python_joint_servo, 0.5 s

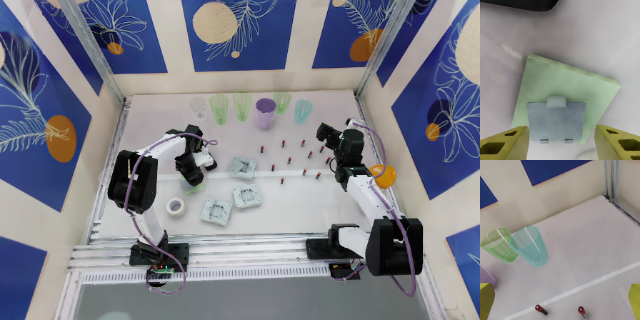R joints -1 62 32 11 9 22, 367 -337 205, 93 -17 -34, -27 -92 -29, 93. L joints -19 101 65 -56 0 33, 278 209 49, -3 2 -100, -78 -62 2, 45. Camera -203 24 971, 52 -1 -86, -3 -100 -1
right.servo_j([-0.012, 1.083, 0.556, 0.190, 0.154, 0.379])
right.gripper.move(0.093)
left.servo_j([-0.331, 1.768, 1.136, -0.974, 0.002, 0.584])
left.gripper.move(0.045)

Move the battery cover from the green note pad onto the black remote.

left.servo_j([-0.336, 1.800, 1.099, -0.872, 0.003, 0.597])
left.gripper.move(0.046)
